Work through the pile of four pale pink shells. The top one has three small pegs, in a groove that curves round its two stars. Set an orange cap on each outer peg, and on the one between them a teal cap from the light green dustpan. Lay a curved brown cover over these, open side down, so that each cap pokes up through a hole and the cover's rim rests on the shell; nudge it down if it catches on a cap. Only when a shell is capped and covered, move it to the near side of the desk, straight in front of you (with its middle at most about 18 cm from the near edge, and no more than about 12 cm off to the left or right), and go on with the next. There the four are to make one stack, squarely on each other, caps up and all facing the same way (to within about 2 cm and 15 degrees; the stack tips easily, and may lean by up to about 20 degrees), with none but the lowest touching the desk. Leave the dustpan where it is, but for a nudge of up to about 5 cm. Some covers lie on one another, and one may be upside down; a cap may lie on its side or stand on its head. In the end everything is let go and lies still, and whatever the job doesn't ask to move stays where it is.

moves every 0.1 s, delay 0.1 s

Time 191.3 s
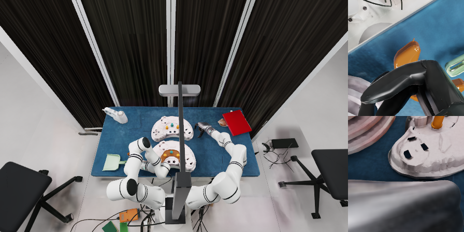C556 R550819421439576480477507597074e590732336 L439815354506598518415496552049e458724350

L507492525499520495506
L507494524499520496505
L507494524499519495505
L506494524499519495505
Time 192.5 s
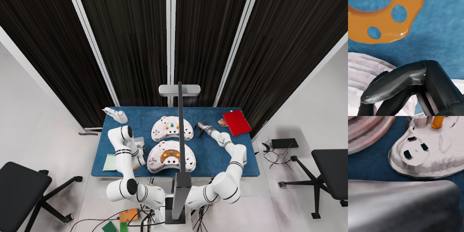C556 R550819421439576480477507597074e590732336 L450808385537593494486511598055e436698352

L496497513500518496505
L491499506500518495505
L486501496499518496506
L482502490499518497506
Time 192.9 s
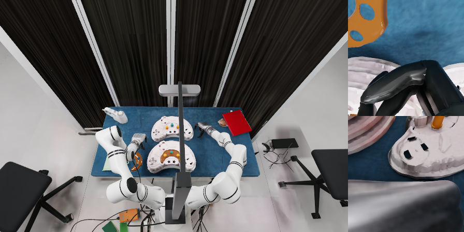C556 R550819421439576480477507597074e590732336 L450807387541590483516512598057e424695348

L481503487499518496506
L480504487500518496506
L480503489500518497506
L482503489500519497505
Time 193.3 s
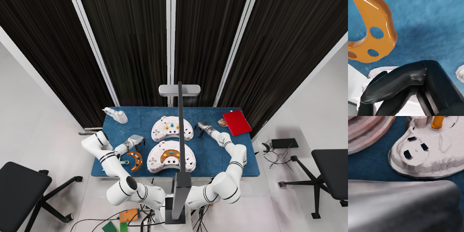C556 R550819421439576480477507597074e590732336 L446808382542586471539511591059e413696342

L481503489501519497506
L482504488501519497506
L485504489501518497506
L488504491501516497505
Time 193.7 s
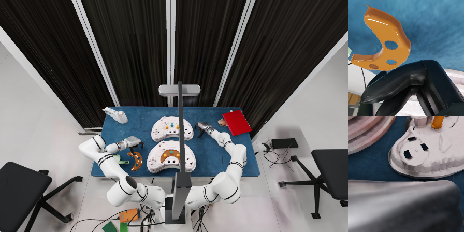C556 R550819421439576480477507597074e590732336 L439808377539583460562508578061e409701339

L491503492501513497505
L495502495501507499505
L498505498500503500505
L500507498500503499500
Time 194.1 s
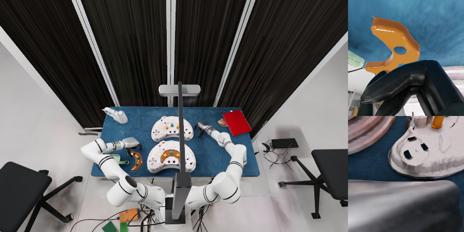C556 R550819421439576480477507597074e590732336 L436809374535582456573506569062e408708339

L499508497500504499500
L499508497500504499500
L499508498500503499500
L499506498
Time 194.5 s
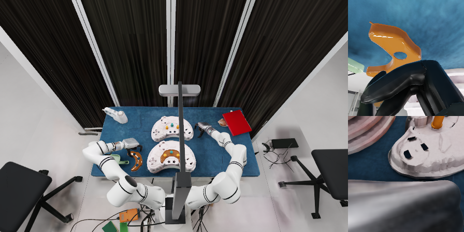C556 R550819421439576480477507597074e590732336 L436812374534582454576505565063e409713338

L500503498
hold
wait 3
L500506500
L500511500501500499500
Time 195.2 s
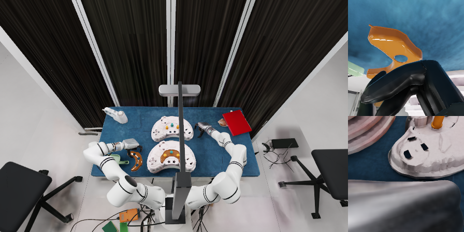C556 R550819421439576480477507597074e590732336 L436813374534582454576505565063e409716337

L500513499
L500512500
L501509501
L500508500
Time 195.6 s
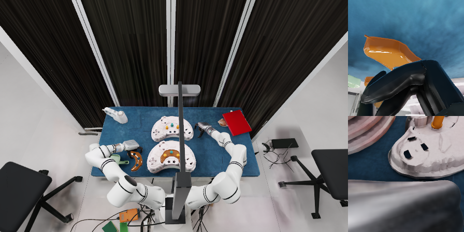C556 R550819421439576480477507597074e590732336 L436818373535582454576504565063e409722336

L500505500500500499492
L500502500500500500492
L500501500500500500465
L500500501500500500468
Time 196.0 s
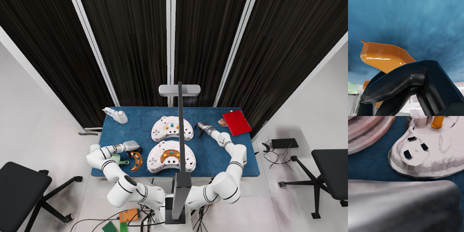C556 R550819421439576480477507597074e590732336 L436820373535582454576503565049e409725335

L500500500500500500484
L500499500500500500484
L500489500500498500484
L499478501
